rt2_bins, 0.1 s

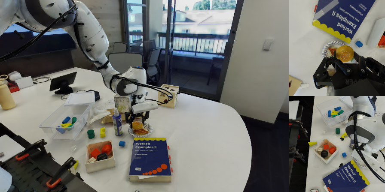R 601 -140 95, -4 2 -100, -82 58 5, 71. Camera 9 -546 638, 77 46 -44, 51 -86 -2

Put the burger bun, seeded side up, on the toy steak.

0 129 129 120 128 128 126 164
